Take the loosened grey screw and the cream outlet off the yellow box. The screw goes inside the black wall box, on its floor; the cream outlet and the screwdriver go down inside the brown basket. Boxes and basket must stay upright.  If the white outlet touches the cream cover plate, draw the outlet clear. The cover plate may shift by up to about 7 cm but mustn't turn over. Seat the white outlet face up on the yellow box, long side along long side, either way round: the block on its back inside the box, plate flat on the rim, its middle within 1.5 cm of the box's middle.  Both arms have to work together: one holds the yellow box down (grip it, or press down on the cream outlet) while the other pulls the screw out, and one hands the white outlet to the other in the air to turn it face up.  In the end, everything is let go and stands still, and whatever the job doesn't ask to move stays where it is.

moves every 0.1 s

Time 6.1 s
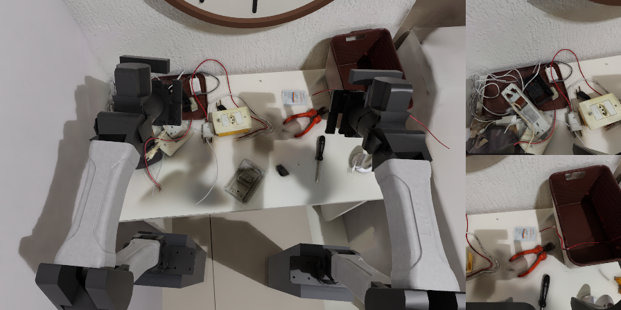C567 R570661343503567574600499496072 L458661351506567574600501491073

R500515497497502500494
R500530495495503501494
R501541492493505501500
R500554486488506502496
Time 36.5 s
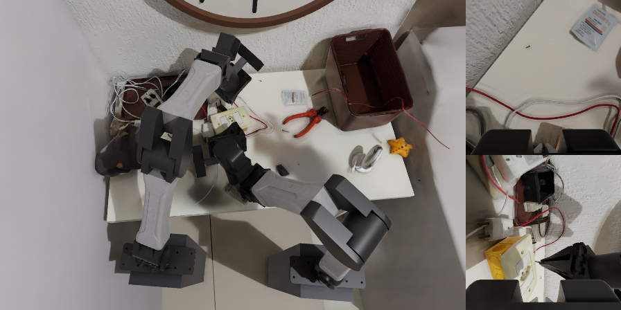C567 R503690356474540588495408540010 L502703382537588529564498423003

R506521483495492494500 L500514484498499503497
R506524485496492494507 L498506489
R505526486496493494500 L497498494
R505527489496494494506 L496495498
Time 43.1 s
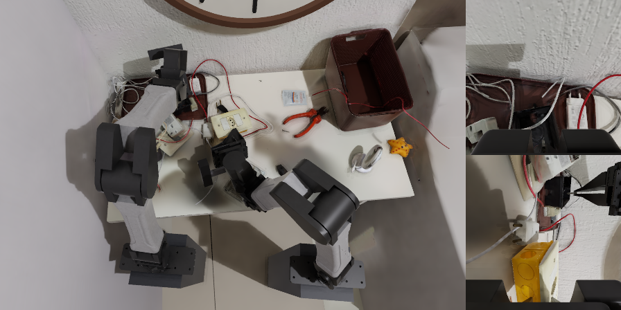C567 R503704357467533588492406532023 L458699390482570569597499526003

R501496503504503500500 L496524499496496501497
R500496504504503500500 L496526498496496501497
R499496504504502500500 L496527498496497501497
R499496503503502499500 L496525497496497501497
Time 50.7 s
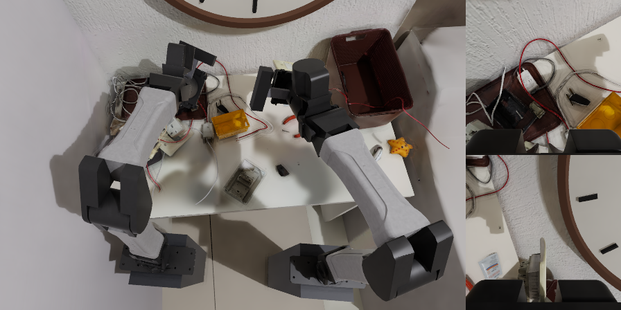C567 R546650371490548587521415549005 L472682371515579560590514459011

R528500510492505507495 L514514476494522507500
R529506511491505507495 L514514475494522507500
R527513512490504507495 L512515476495521506500
R529520514489505507495 L513515476495521506500
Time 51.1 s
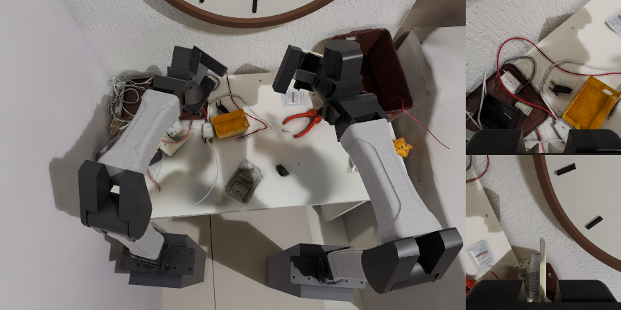C567 R558644373493550587529418549005 L476682366522581554580516443011

R529523514487504507495 L513515474494522507500
R526523514488504507495 L512515476494521507500
R528521514489504507495 L513515476495521506500
R530521515489504507495 L512514476495522506500
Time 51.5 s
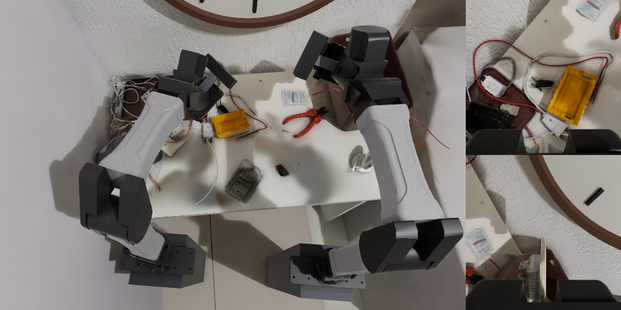C567 R570645376496556583536423553005 L480683361528585546568517428011

R528522514490504507495 L511514477495521506500
R530523514490505507495 L512515477495521506500
R531524514488505508495 L512515477496522506500
R528524514489504507495 L511514477496521506500
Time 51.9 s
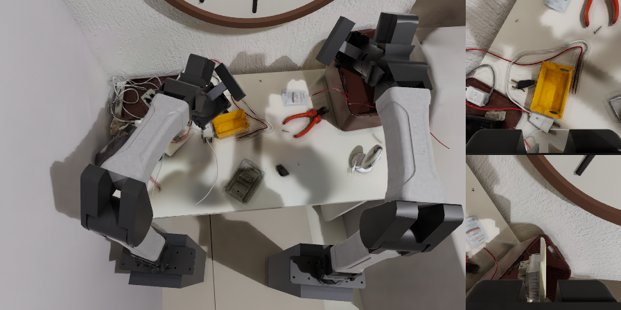C567 R583644379499561579543429555005 L485684356532587537552516416011

R531524515490505507495 L511514477496521506500
R532525515489505508495 L511515476495522506500
R529524515489504508495 L510516478495520506500
R530531517490505507495 L511516478496521506506
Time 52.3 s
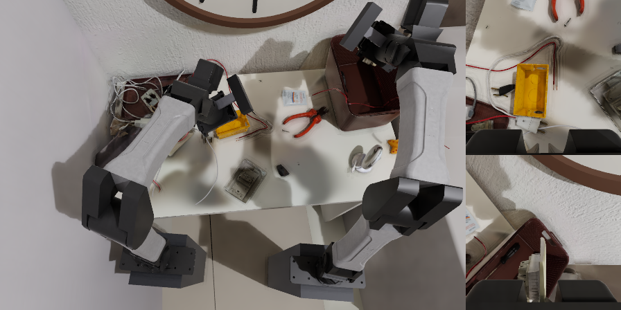C567 R595645383501565576550434556005 L488685350534590528535515408012

R529538518490504507496 L512516478496522506506
R523541516490504507496 L510516478495521506500
R516552515490503507496 L510517478495521506500
R508560516491502506496 L511517479496522506500
